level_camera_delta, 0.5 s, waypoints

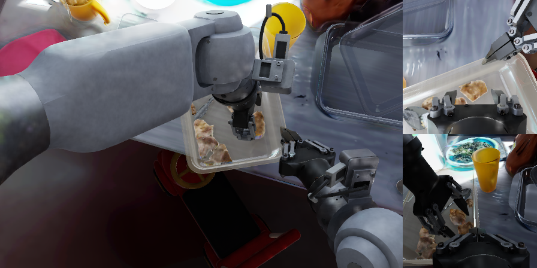R 141 731 178, -22 70 68, 98 16 15, 2. L 98 770 207, 28 96 -5, -19 0 -98, 65. Camera 811, 0 97 23, 100 0 0

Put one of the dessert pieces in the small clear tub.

R500500500500500500498 L501521501501501500499
